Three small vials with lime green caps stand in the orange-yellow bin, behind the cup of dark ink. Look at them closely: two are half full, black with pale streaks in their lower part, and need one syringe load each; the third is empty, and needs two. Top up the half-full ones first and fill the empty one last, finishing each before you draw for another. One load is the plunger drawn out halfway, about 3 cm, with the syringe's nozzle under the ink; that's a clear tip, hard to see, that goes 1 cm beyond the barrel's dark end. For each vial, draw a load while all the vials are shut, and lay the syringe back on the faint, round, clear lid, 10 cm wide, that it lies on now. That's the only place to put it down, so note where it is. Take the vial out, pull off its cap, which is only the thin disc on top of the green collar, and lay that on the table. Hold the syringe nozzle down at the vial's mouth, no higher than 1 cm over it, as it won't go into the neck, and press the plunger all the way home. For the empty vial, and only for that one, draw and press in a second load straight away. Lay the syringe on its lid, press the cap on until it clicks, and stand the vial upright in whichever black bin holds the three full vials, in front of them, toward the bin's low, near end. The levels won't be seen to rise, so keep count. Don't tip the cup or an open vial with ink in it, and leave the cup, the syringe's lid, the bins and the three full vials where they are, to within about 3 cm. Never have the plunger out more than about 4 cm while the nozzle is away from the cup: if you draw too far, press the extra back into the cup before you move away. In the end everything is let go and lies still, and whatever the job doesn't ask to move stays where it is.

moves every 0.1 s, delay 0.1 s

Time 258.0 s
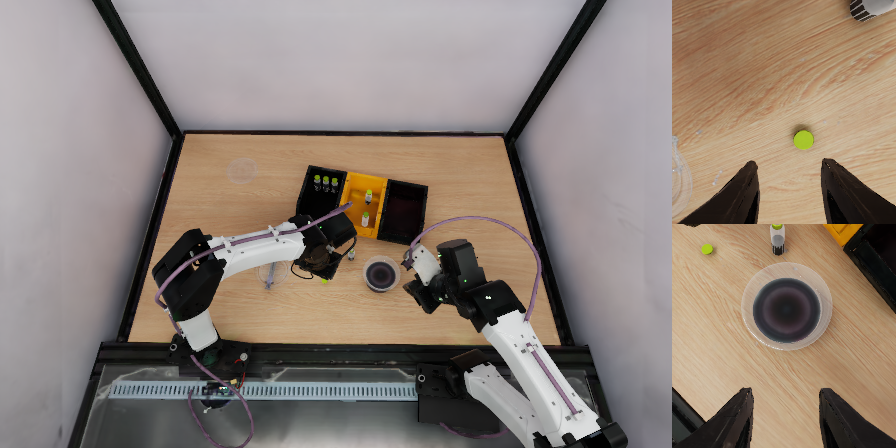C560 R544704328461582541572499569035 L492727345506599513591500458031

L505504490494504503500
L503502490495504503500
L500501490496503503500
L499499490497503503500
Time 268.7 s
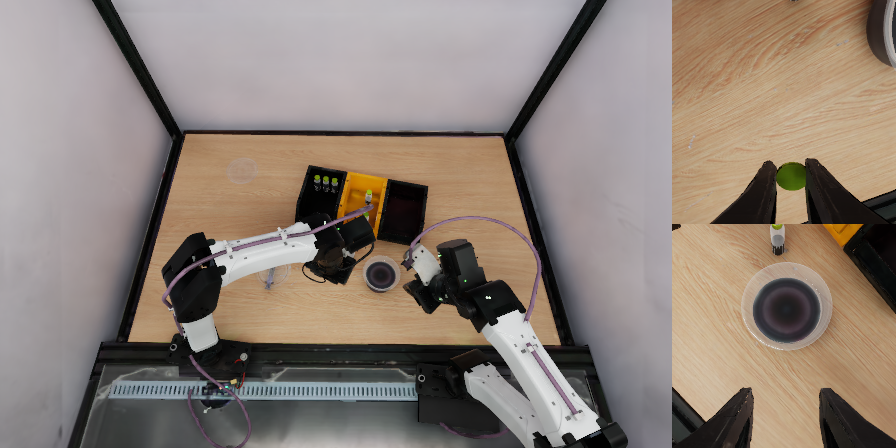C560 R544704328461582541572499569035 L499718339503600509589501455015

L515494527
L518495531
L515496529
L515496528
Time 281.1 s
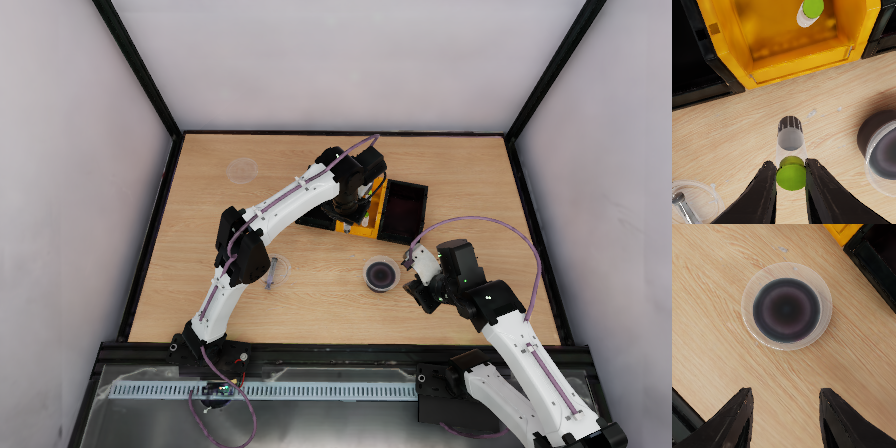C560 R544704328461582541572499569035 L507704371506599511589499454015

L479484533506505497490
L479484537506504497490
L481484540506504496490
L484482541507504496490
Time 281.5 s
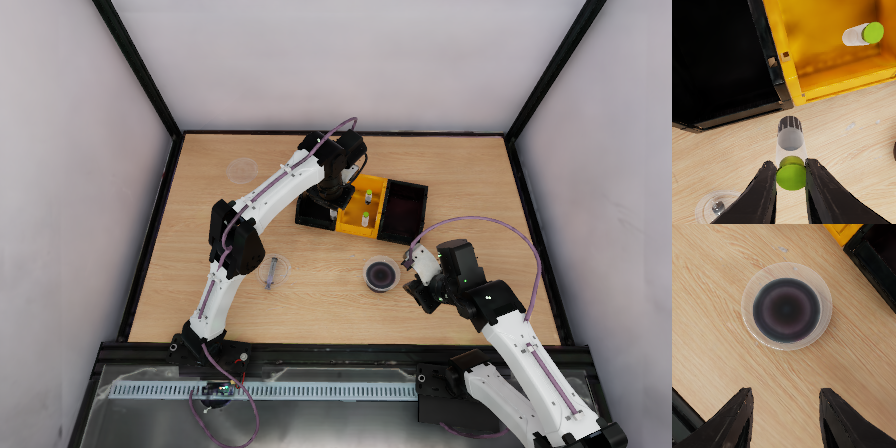C560 R544704328461582541572499569035 L498705381506599512588500453015

L483486539507504496490
L483489534506504497490
L485491529506504498490
L492488524506504497490
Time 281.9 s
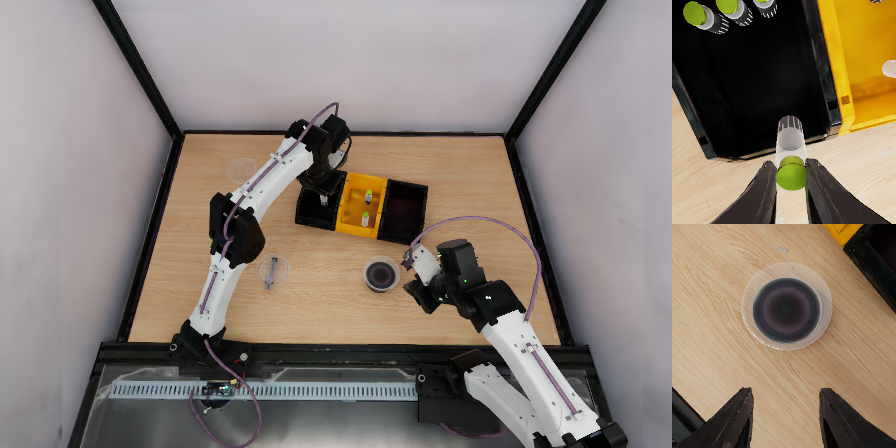C560 R544704328461582541572499569035 L491707393507599513588500452015

L498491516505504497490
L502492511504504497490
L504493508504503497490
L503494508504502498490
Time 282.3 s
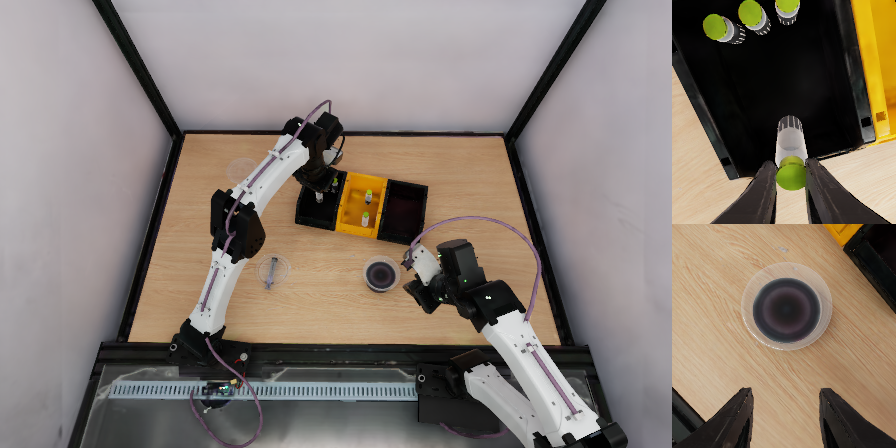C560 R544704328461582541572499569035 L489710397506599512586500450015

L502493508504501498490
L501494508503501498490
L500495507503500498490
L500495507503500498490
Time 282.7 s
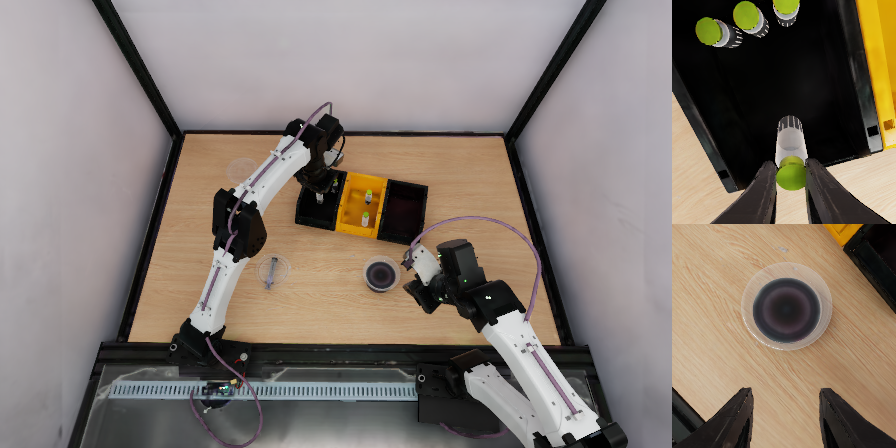C560 R544704328461582541572499569035 L489713398506599511586500449015

L501493507503500498490
L502490506503501498490
L502489505503501498490
L503485505504500497490
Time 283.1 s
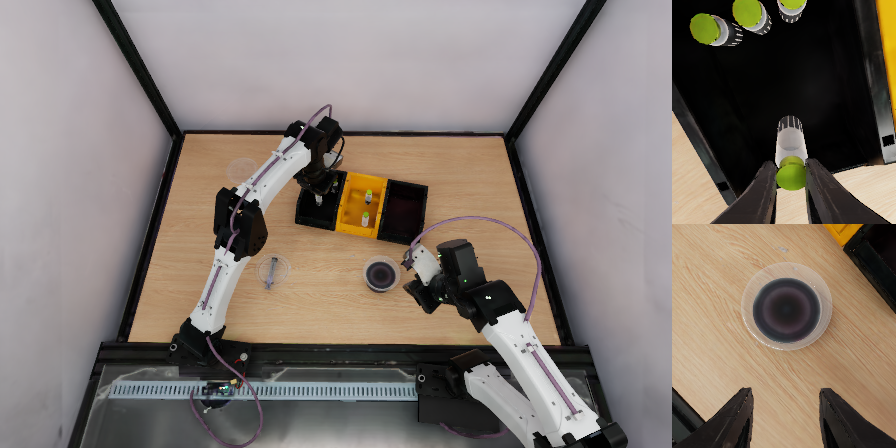C560 R544704328461582541572499569035 L488717398505600509586500448015

L503479505505500497490
L503478505506500497490
L503478505506500497490
L502480504505500497490
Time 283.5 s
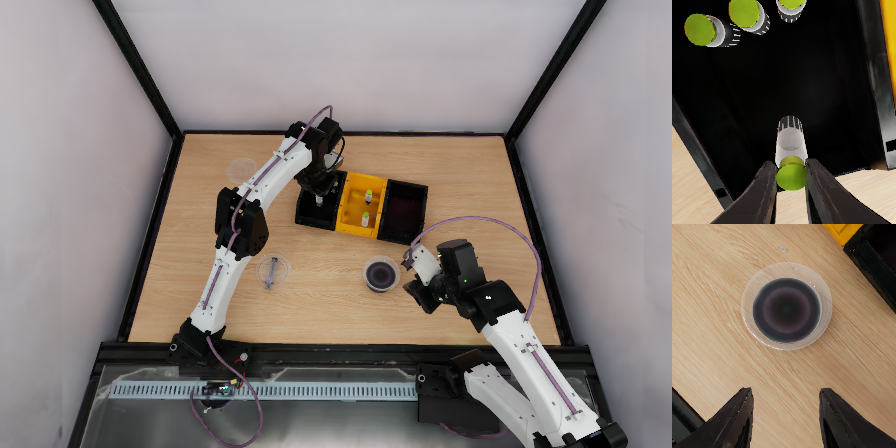C560 R544704328461582541572499569035 L489717399505599509586500448015

L502481504505500497490
L501483503504500498490
L500485502503500498490
L500487501503500498490
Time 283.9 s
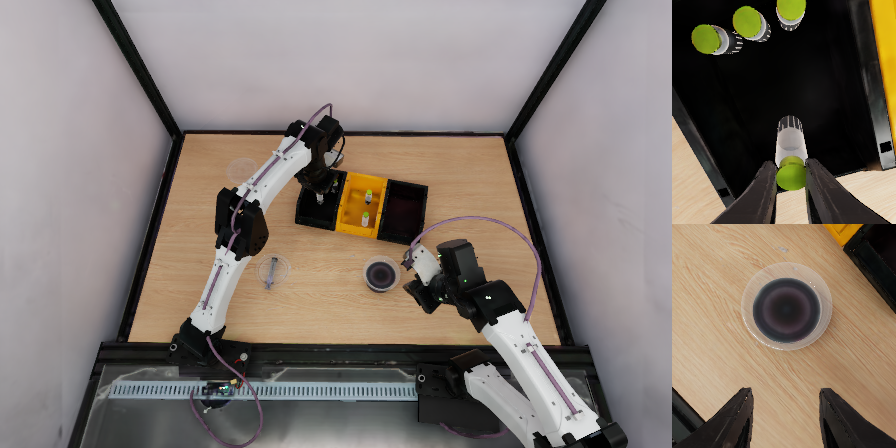C560 R544704328461582541572499569035 L489715400507599511586500448015

L499490499
L499495499
L499502499
L499509499
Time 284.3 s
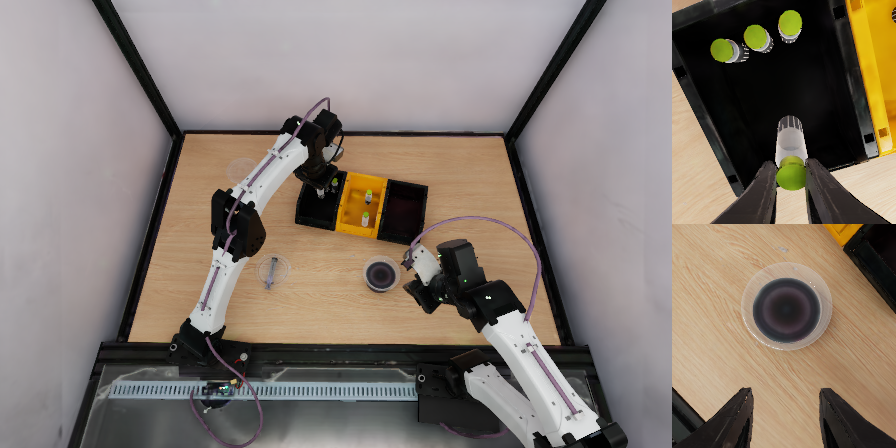C560 R544704328461582541572499569035 L489709400509598515586500448015

L499511499497500502490
L499510499498500502490
L499510499
L499510499
L500508499
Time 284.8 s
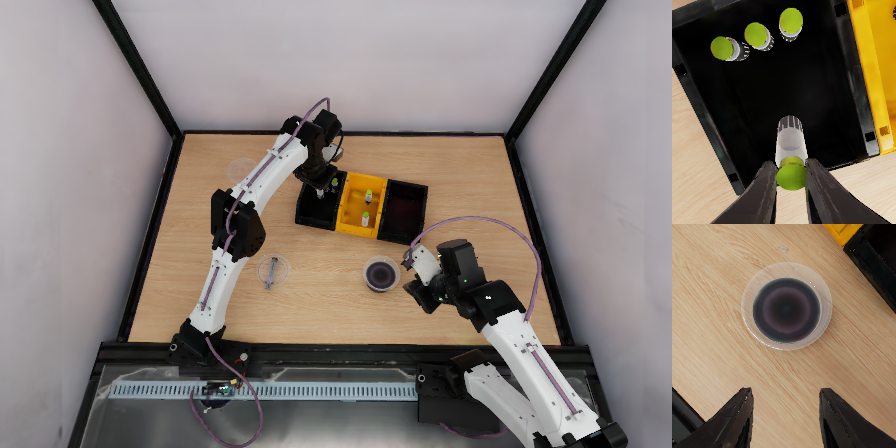C560 R544704328461582541572499569035 L489710400508599514586500448015

L501506501
L501505501
L501505501
L501504500
L501502500
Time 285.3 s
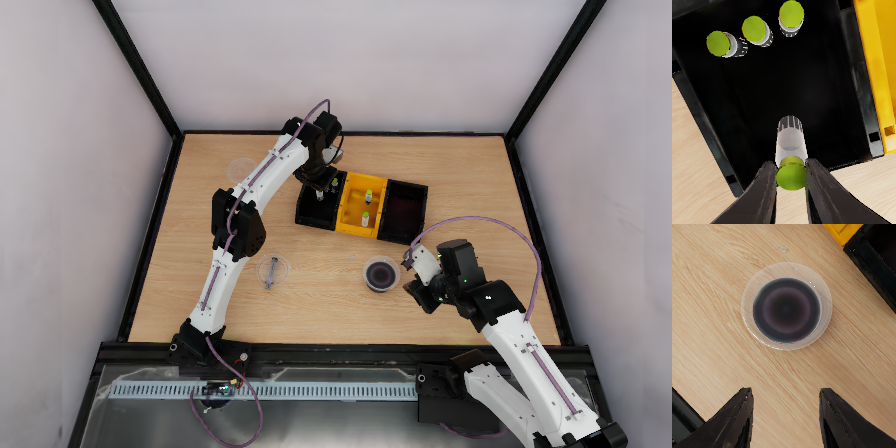C560 R544704328461582541572499569035 L489712400508599513586500448015

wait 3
L501508500498500501490
L501517500497500502490
L501524500496500502490
L501525500496500502490
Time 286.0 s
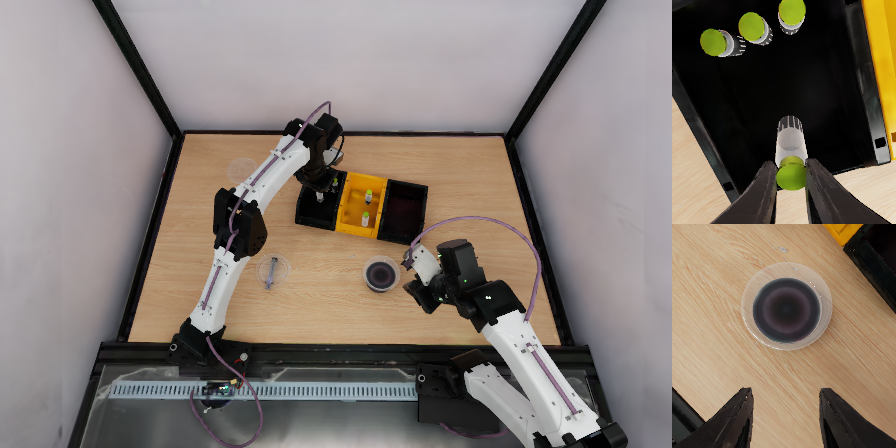C560 R544704328461582541572499569035 L489715400507599511586500448015

L500522500496500502490
L500516499497500502490
L500515499
L500511499
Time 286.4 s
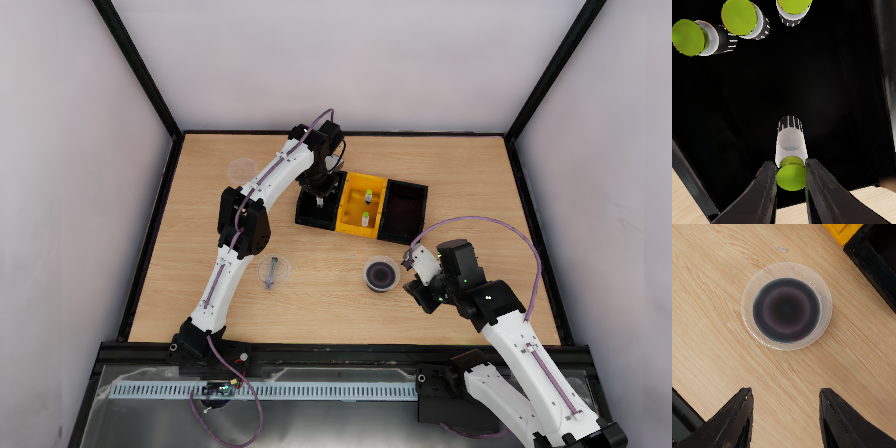C560 R544704328461582541572499569035 L489721400504600508586500448015

L501510499
L500509499
L501506500
L501506500
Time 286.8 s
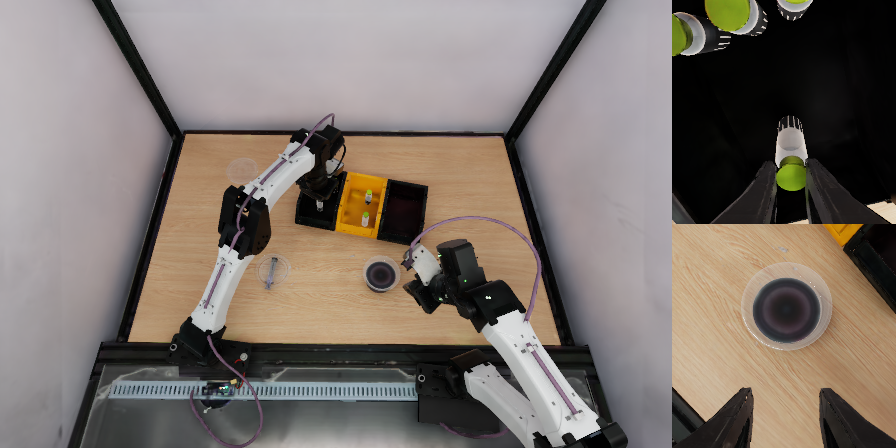C560 R544704328461582541572499569035 L489726400503600506586500448015

L501503500
hold
hold
hold
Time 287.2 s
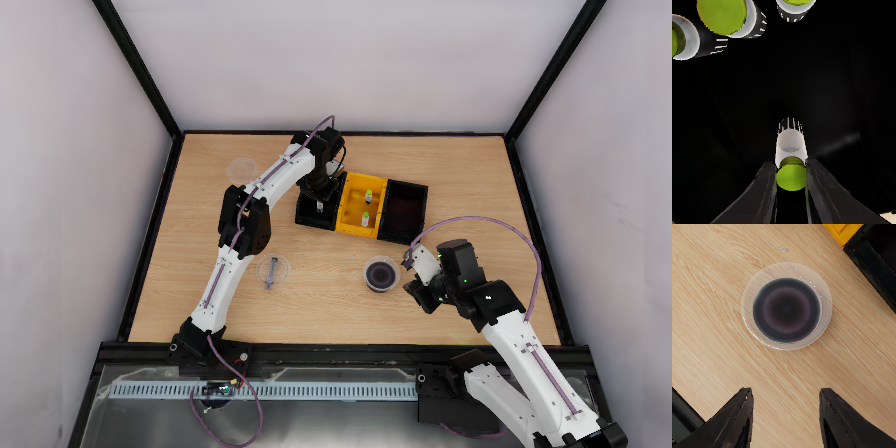C560 R544704328461582541572499569035 L489727400504600507586500448015

hold
hold
hold
hold
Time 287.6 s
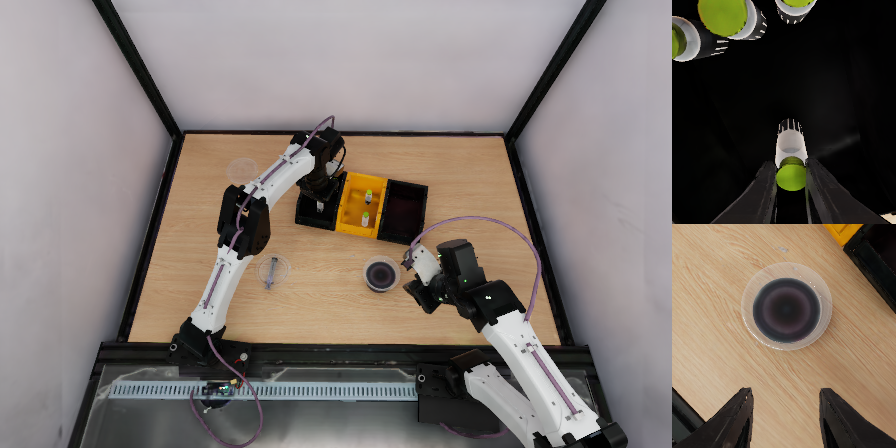C560 R544704328461582541572499569035 L489727400504600508586500448015

hold
L500500499499500500522
L499500499499500500522
L499500499499500500520
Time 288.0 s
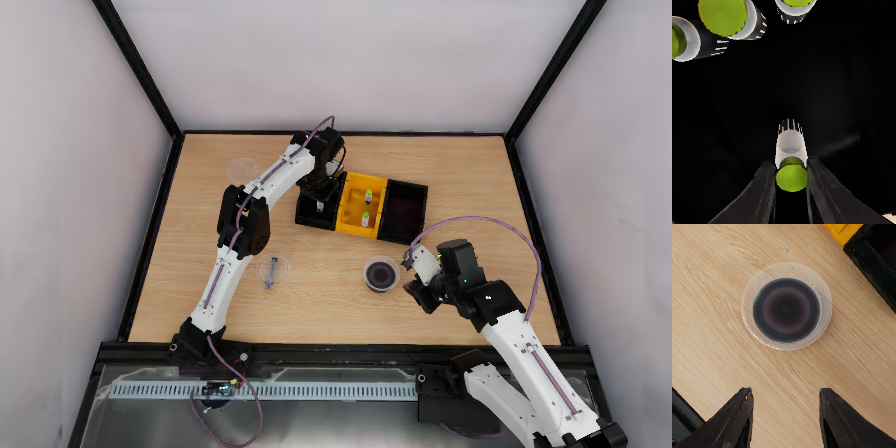C560 R544704328461582541572499569035 L489727400504600508586500448025

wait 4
L501492501501500499500
L501486502503500498500
L502477503505500497500
L502469504507500496500
L498462497510499495500
L494456490513498493500
L488459478515495492500
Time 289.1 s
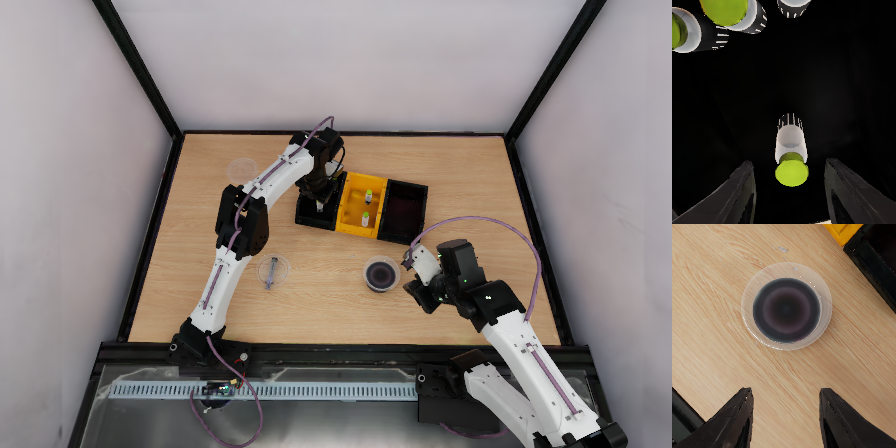C560 R544704328461582541572499569035 L487725396504600507586500448035

L487464477518492491500
L487474479519490491500
L489483481519489492500
L490489481519489492500
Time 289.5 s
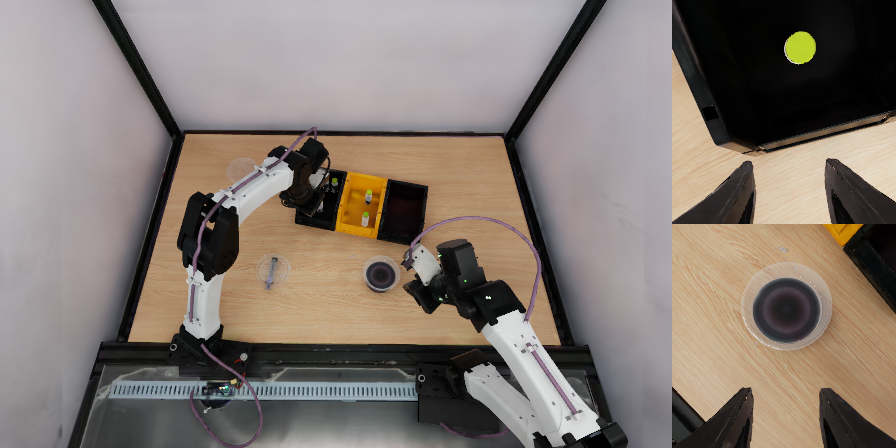C560 R544704328461582541572499569035 L480719385507598516588501453035

L489490479519489492500
L494487490517491493500
L494485491517491493500
L493487490518490493500
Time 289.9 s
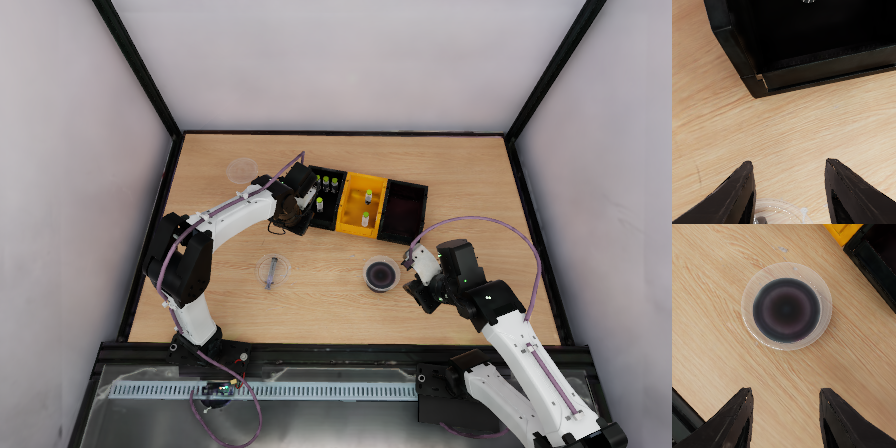C560 R544704328461582541572499569035 L474720375508596526592503460035

L485494477516489494500
L490491484514491494500
L491487488515491493500
L489490487516490493500
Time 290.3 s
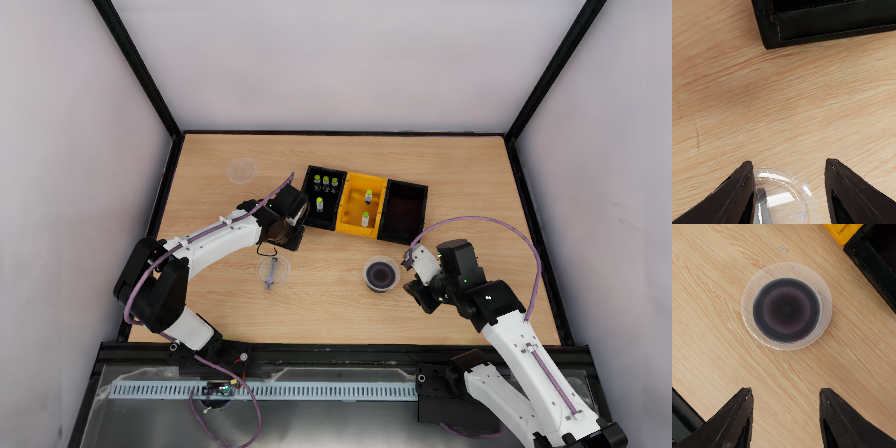C560 R544704328461582541572499569035 L469720366509593535594503467035

L483495475516489494500
L488493483513491495500
L489491486514490494500
L488493488514489494500
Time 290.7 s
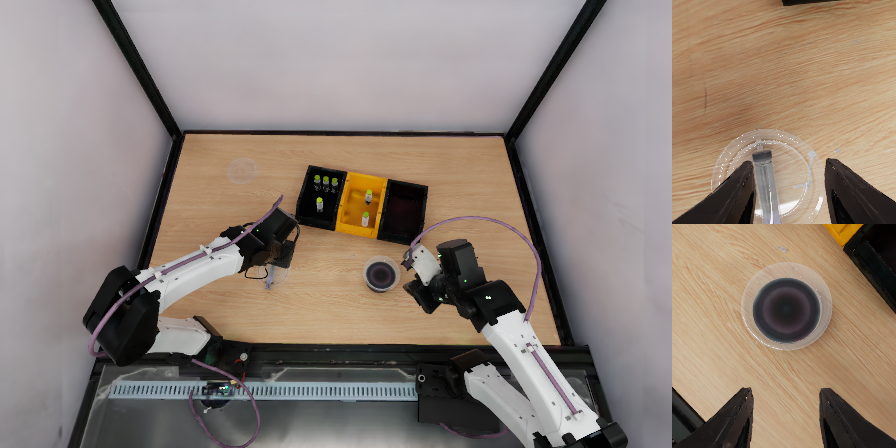C560 R544704328461582541572499569035 L464720356510589545596503474035

L484499481513489495500
L486497483512489495500
L491494494511490496500
L493498497509492497500
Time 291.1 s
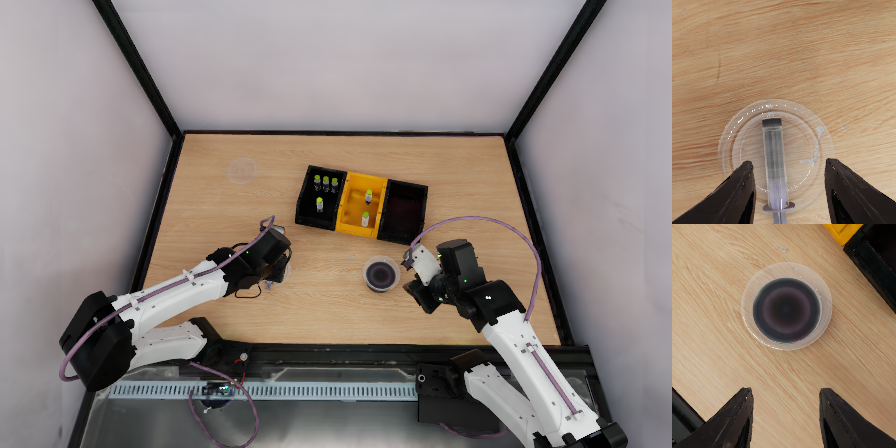C560 R544704328461582541572499569035 L460721349510585552598502479035

L493501498508493498500
L493503497507494498500
L495500499507494497500
L496499501507494497500
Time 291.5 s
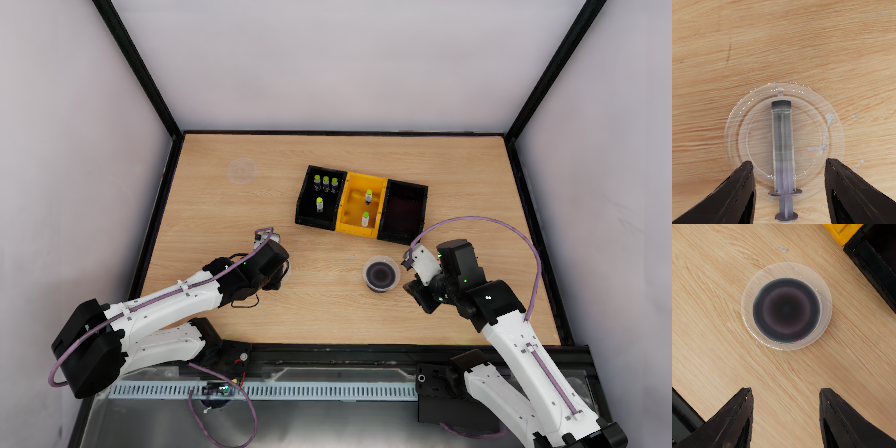C560 R544704328461582541572499569035 L458723345508583555598502483035

L497499501507495497500
L497499500507495497500
L497499500507496497500
L498498503506496497500
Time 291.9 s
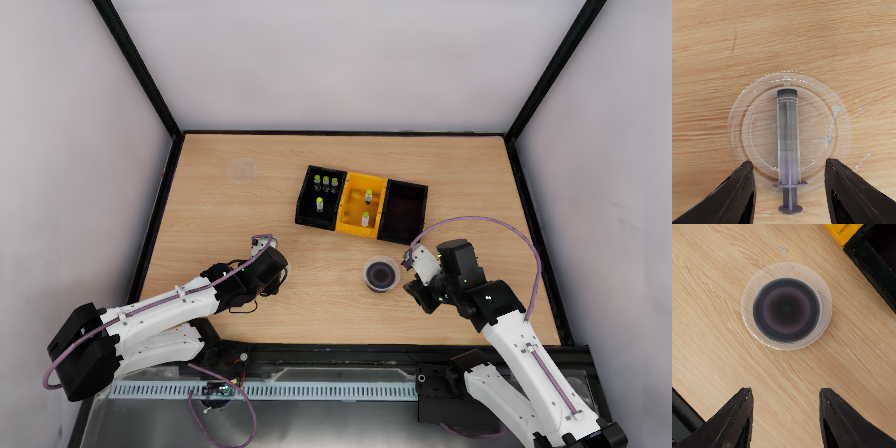C560 R544704328461582541572499569035 L456724343507582556599502485035

L499497505506496498500
L500496506505497498500
L501495506505497498500
L501496506505497499500
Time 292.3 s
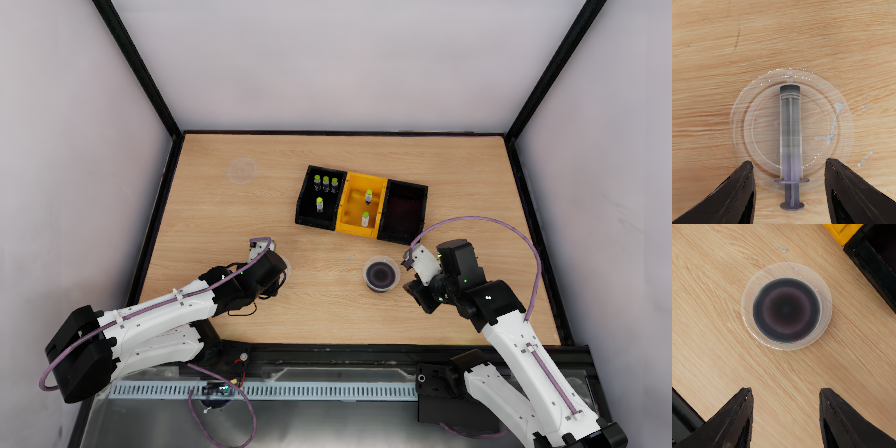C560 R544704328461582541572499569035 L456725343507582557599501486035

L501496506505497499500
L501497505504498499500
L500498504503498499500
L499499502
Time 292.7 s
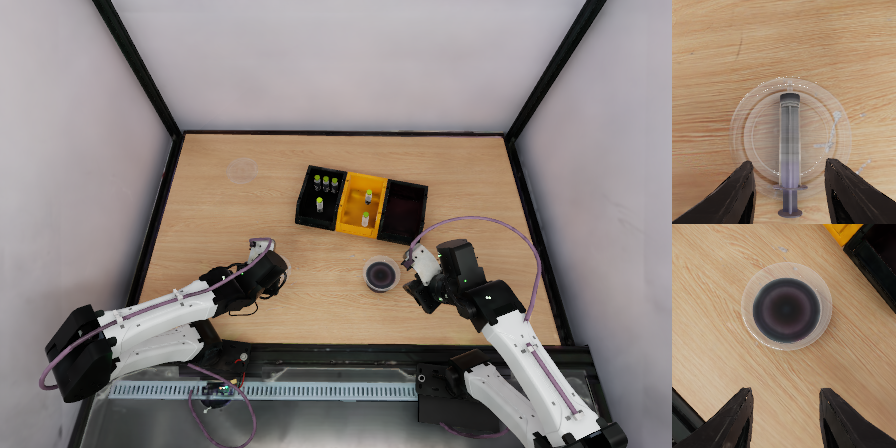C560 R544704328461582541572499569035 L456724344507580560599501488035

hold
hold
hold
hold
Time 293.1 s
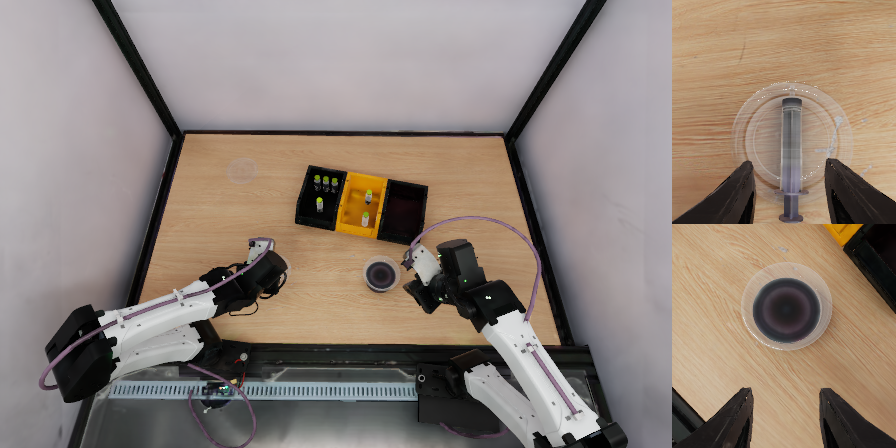C560 R544704328461582541572499569035 L456724344506579561599501489035

L501506503
L501512508
L502519510499502500500
L502521511
L504515509
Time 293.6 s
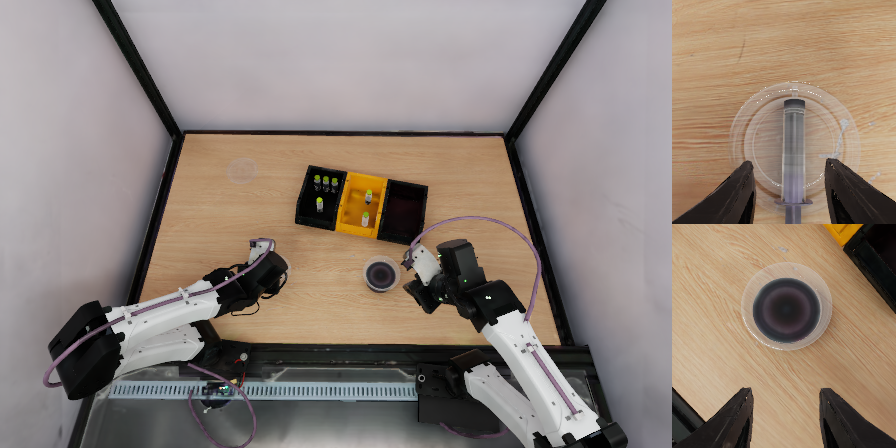C560 R544704328461582541572499569035 L455727346505579561599501490035

L507511507500503498500
L507510506500503498500
L505512505499503499500
L504510503
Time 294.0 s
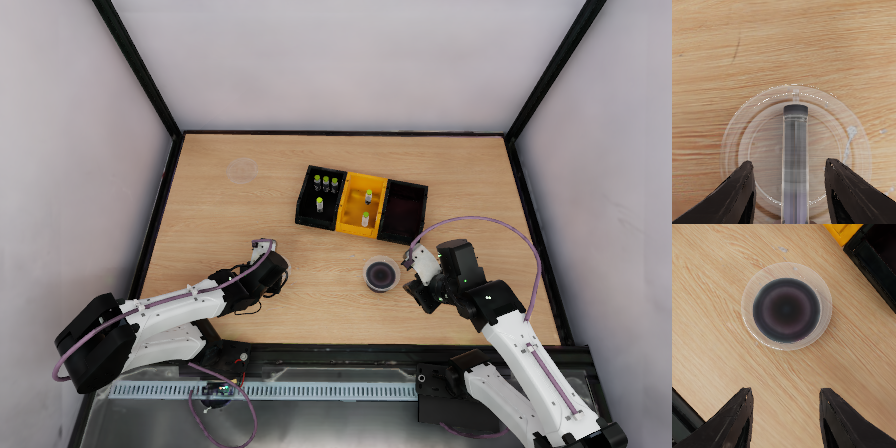C560 R544704328461582541572499569035 L456731348506578562599501489035

L504509503
L504508502
L503511501
L502513500
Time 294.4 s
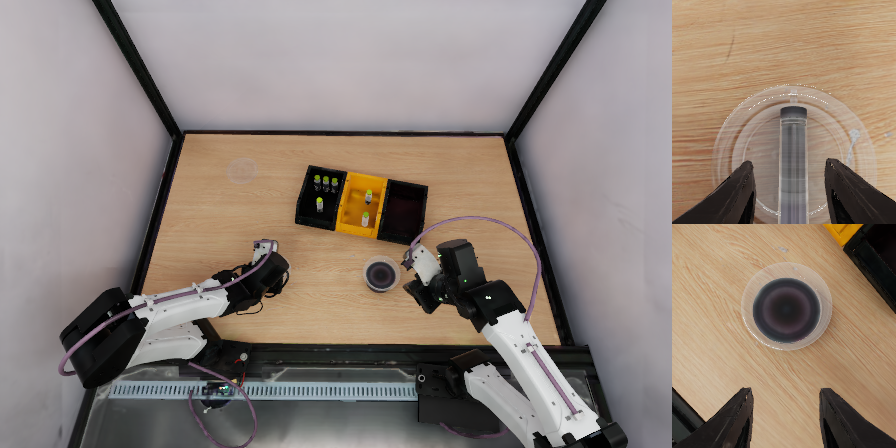C560 R544704328461582541572499569035 L456733348506578562599501488035

L502510500
L502507501
L502503501
L502503501
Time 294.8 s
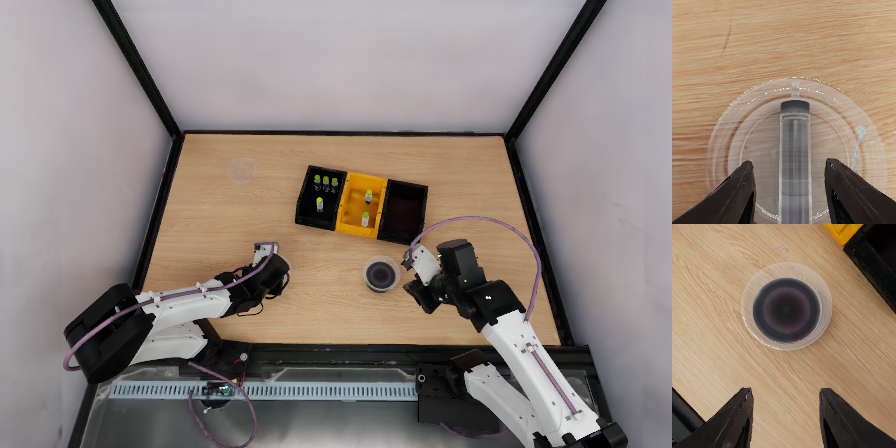C560 R544704328461582541572499569035 L457735348507578563599501488035

L501504500
L501504499
L501504499
L501502499
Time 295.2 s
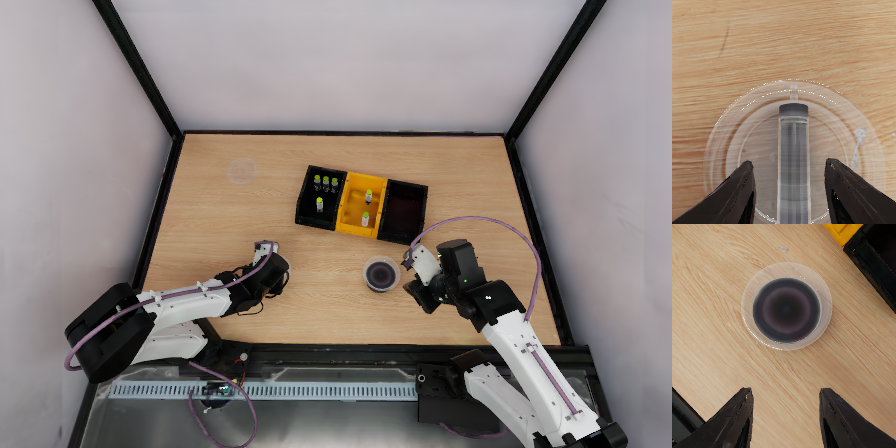C560 R544704328461582541572499569035 L457736348507579561599501487035

hold
hold
hold
hold
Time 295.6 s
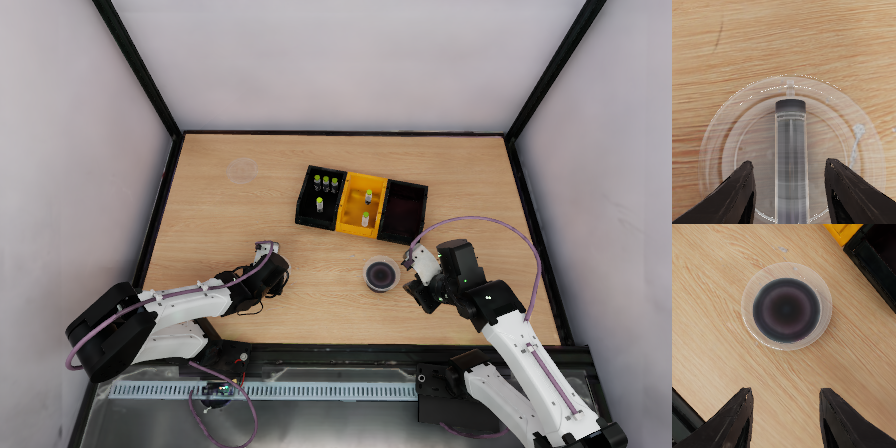C560 R544704328461582541572499569035 L457736348508579561599501486035

L500499500500499500465
L500499500500499500465
L500499500500499500481
L500499500500499500486
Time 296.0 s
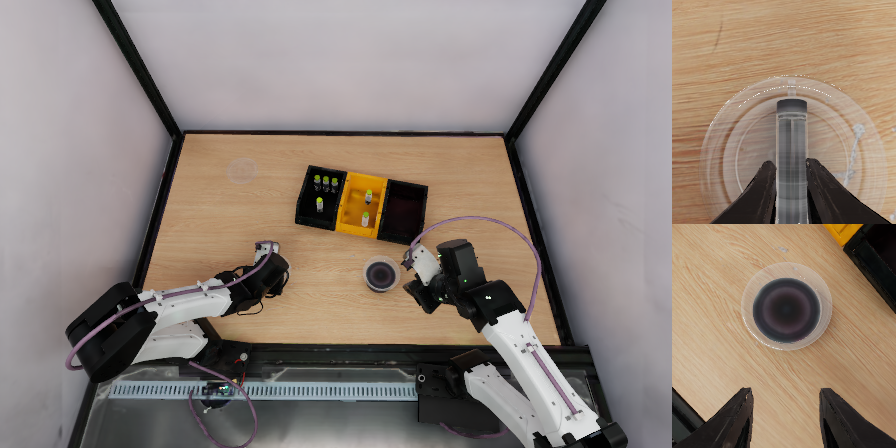C560 R544704328461582541572499569035 L457736348508579561599501486015

L500499500500499500486
L500499500500499500486
L499493500
L499486500
L499473500
L500461501
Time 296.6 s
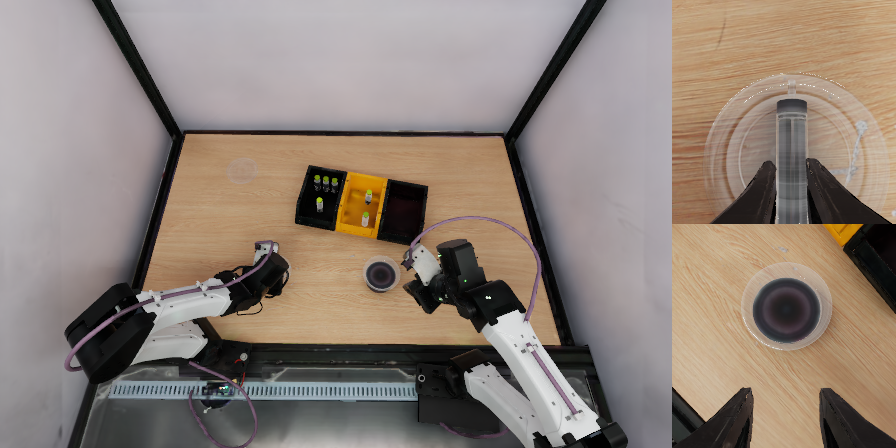C560 R544704328461582541572499569035 L456735348507580560599501487015

L500453501498498498490
L497452499493496498490
L495459496489495499490
L496462492483493498490
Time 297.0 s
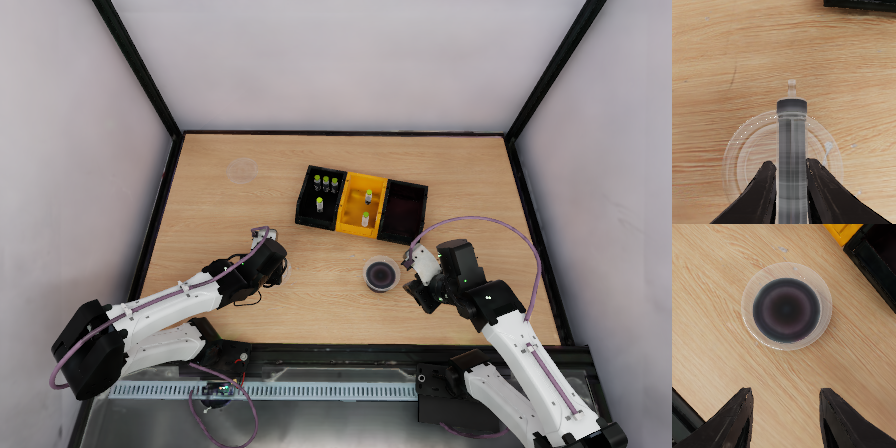C560 R544704328461582541572499569035 L458718351509579560599497490015

L499464488479492497490
L498476488481494498490
L508485486479493497490
L517493483476492497490
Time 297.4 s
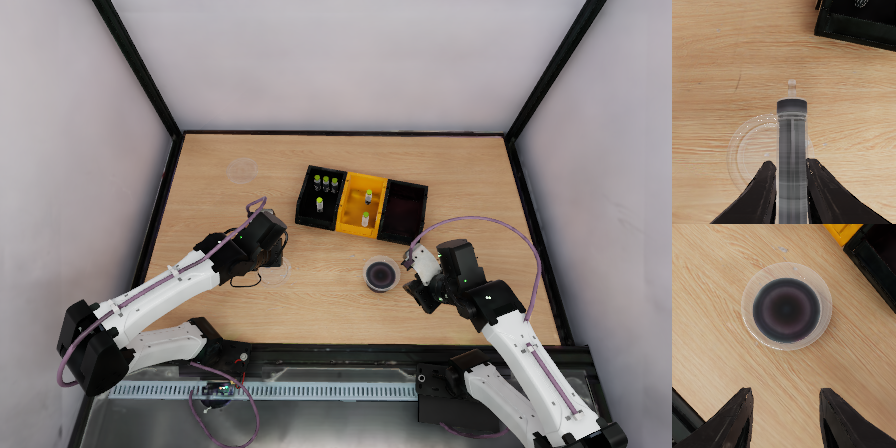C560 R544704328461582541572499569035 L460707351508586549600492498015

L532495484475490495490
L542496486476489493490
L536500483480491494490
L536502483480491494490
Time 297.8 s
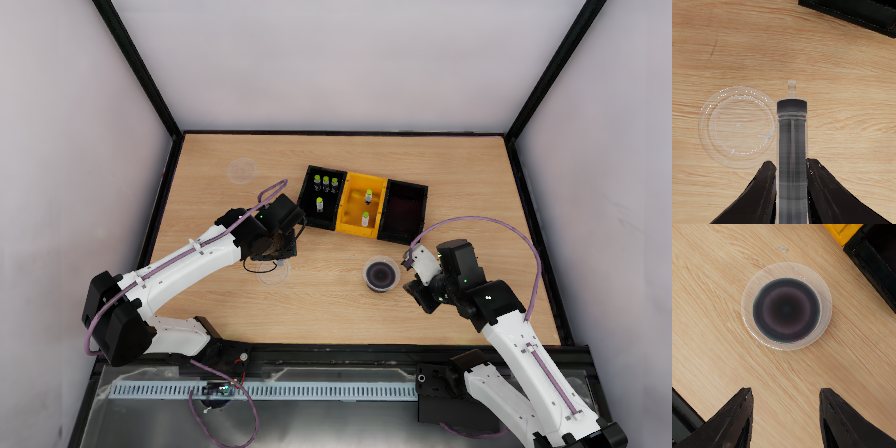C560 R544704328461582541572499569035 L469705350508594533599489508015

L538500484480490494490
L536499486482492494490
L540499485482492494490
L540500483480491494490
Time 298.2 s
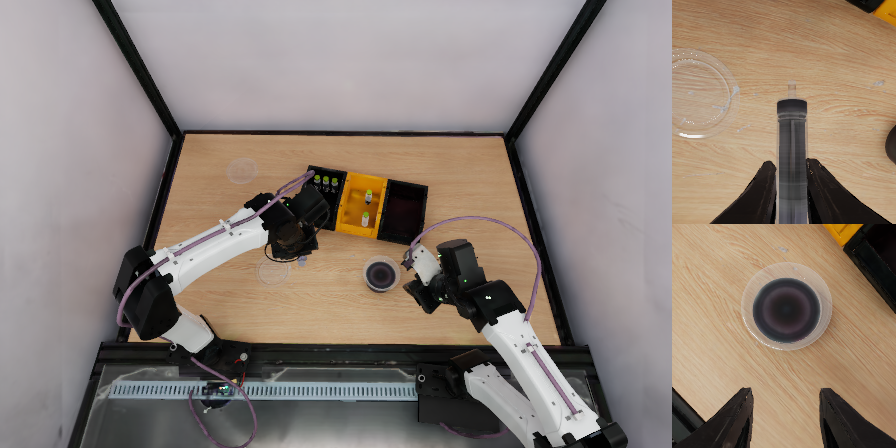C560 R544704328461582541572499569035 L482706349511598517597485520015

L537498484482492495490
L539499484481492495490
L539499483480491495490
L536498483481492495490
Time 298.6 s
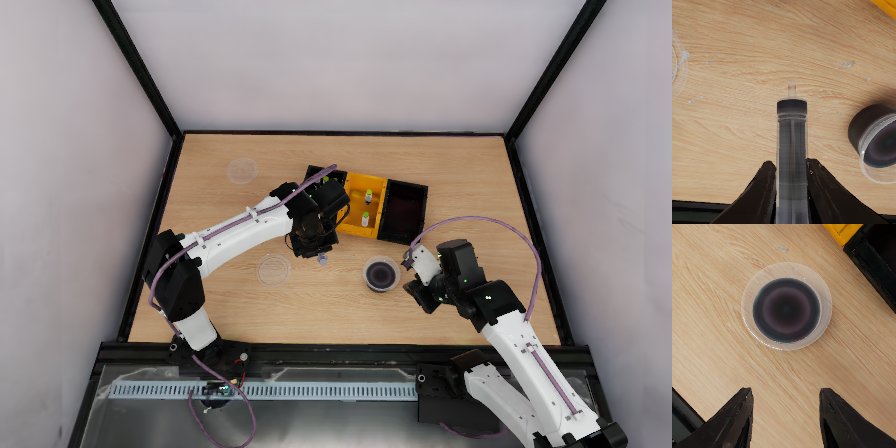C560 R544704328461582541572499569035 L493706348515599506594484529015

L538498482480492495490
L540498481479492495490
L536497482481493495490
L539498481480492495490
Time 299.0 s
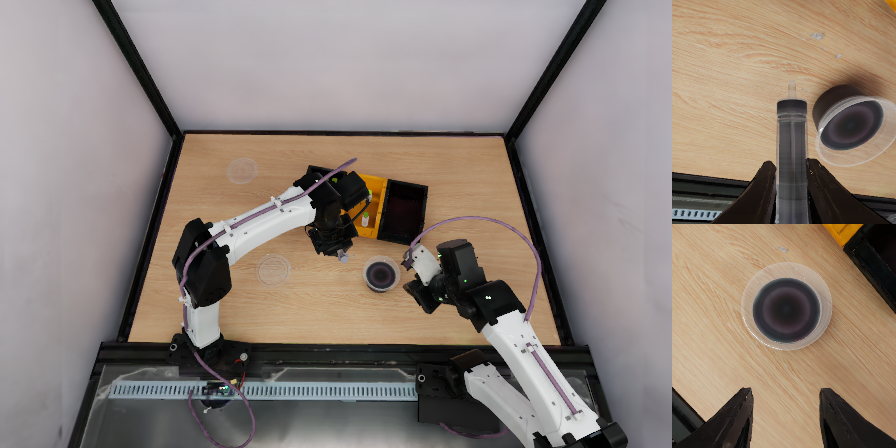C560 R544704328461582541572499569035 L507706348522597492590483540015

L539498479478492496490
L536495481480493496490
L539497480478492495490
L538498478476491495490
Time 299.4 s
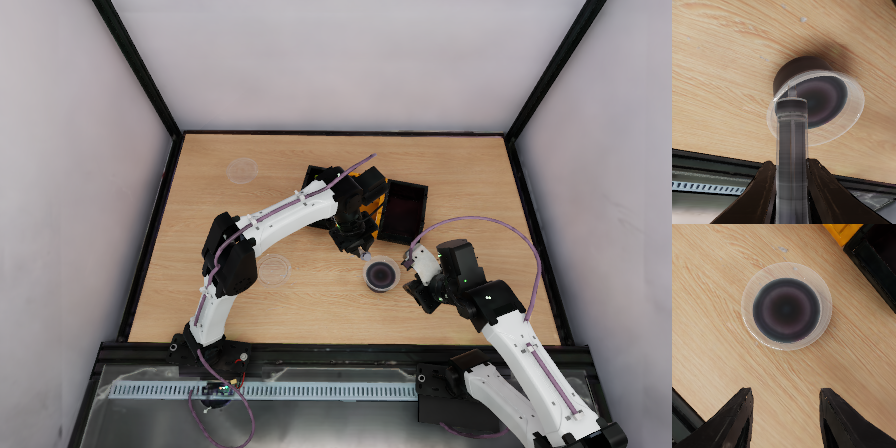C560 R544704328461582541572499569035 L519707347528594480586485549015

L533497479479493496490
L531506479477492495490
L527513478474492495490
R500500500497500497500 L521521480475492495490
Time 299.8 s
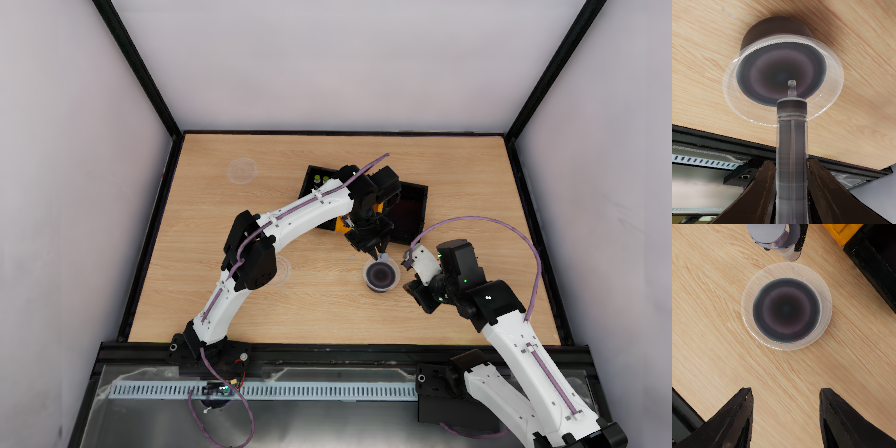C560 R544704328461582541572499569035 L528709345533589469581490558015

R500501500495500495500 L517525485479493494490
R501499499494500494500 L512523487483494494490
R501499499495501495500 L508514490488496495490
R502498497496501496500 L507511494491497495490
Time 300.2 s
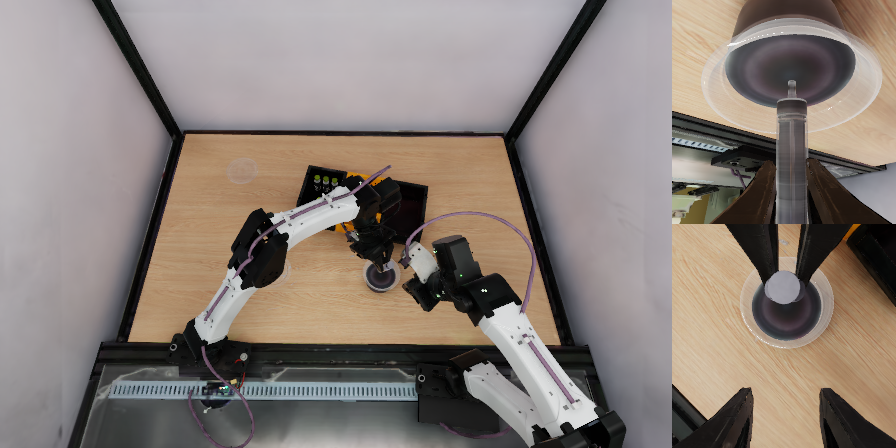C560 R544705328465586536572500570035 L531718341537582457577499564015

R502497497496501496500 L505510496494499496490
R501496497496501496500 L502513495494499497490
R501497498496501497500 L500512495494499498490
R502498497496502497500 L500512495494499498490
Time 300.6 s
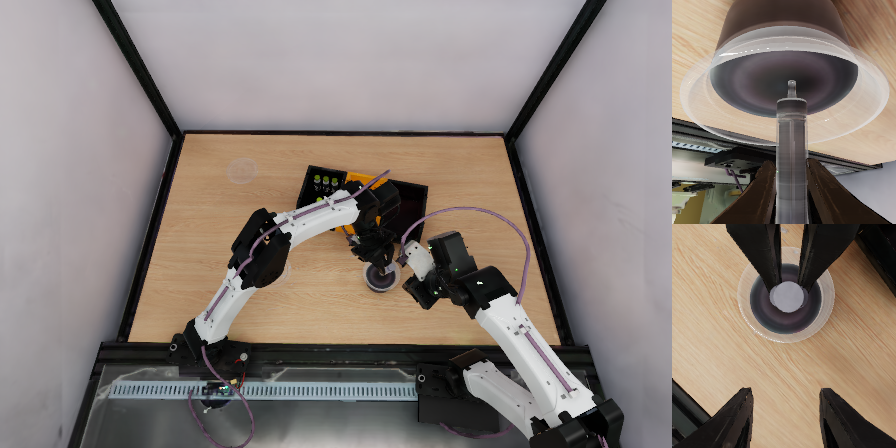C560 R544705328468588534571499570035 L533721341540581457576498565015

R502497497496502497500 L500510496494500498490
R501497497496502497500 L500510496494500498490
R501497497496501498500 L499511495494500499490
R501498497497502498500 L498509495494500499490
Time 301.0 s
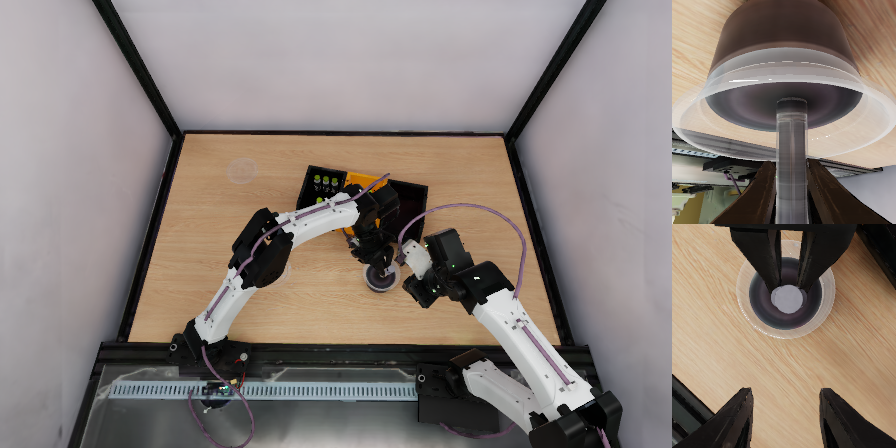C560 R544705328470590532571499570035 L533724342540581456576497565015

R502498497 L498506494494500499490
R501497497 L498504495494500499490
R501497498 L498503494494500499490
R501497498 L498502494494500499490
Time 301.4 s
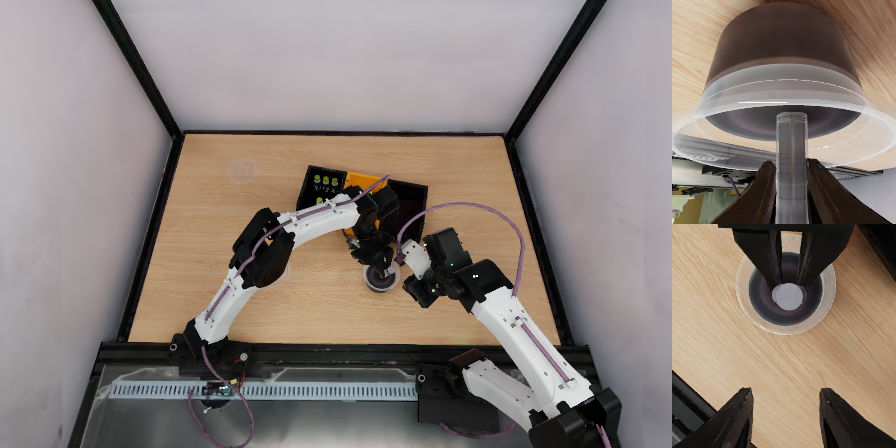C560 R544705328472591531572499569035 L533725342540581457576497565015

R501498499 L498502494494500499490
L498502495495500499490
L498501496496500500490
L499501498
